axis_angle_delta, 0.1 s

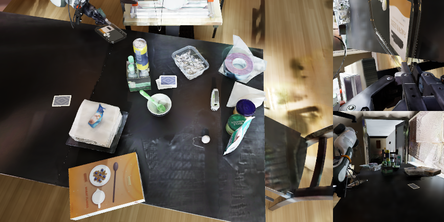R 85 -405 7, 38 83 -42, -15 -39 -91, 10. Camera 1186 -33 950, -46 0 -89, -1 100 0

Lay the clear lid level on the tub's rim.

position: 0.5 0.3 1.8; rotation: 0.96 -0.27 0.01 8.5; gripper: 0.0
